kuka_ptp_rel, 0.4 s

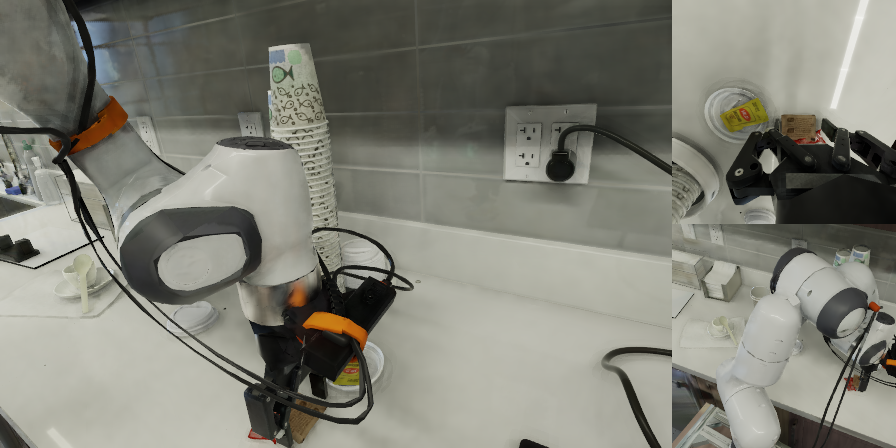R joints -36 19 10 -139 -8 157 -120, 438 -206 11, 0 0 -100, -98 -20 0, 76. Camera 215 -515 423, 67 64 -39, 65 -75 -11

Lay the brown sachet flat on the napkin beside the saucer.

PTP_REL {A1 0.28, A2 -0.01, A3 -0.18, A4 0.06, A5 0.24, A6 -0.08, A7 -0.13}
